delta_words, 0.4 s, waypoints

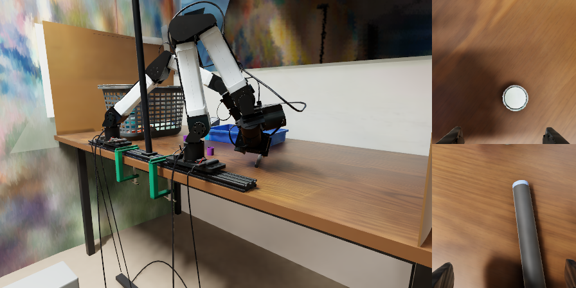R 133 204 865, 20 65 73, 94 9 -34, 63. L 152 167 1012, 57 82 -4, -8 1 -100, 44. Camera 242, 0 20 98, 100 0 0

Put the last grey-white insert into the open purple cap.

R right 16 up 6 away 3 tipaway 7 ccw 4 tipright 7 open 1 L right 11 down 21 near 9 cw 2 open 1
